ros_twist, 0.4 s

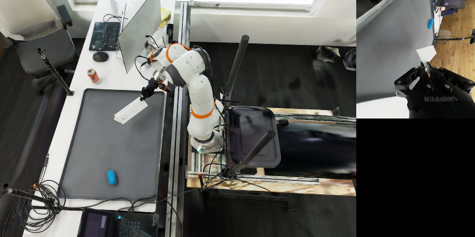R -409 226 140, -57 -65 -51, -37 -36 86, 15. Camera -118 -581 1463, -3 46 -89, 100 6 0

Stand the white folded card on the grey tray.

twist: {linear: {x: -0.057, y: -0.101, z: -0.025}, angular: {x: 0.02, y: -0.03, z: 0.05}}
gripper: {position: 0.000}
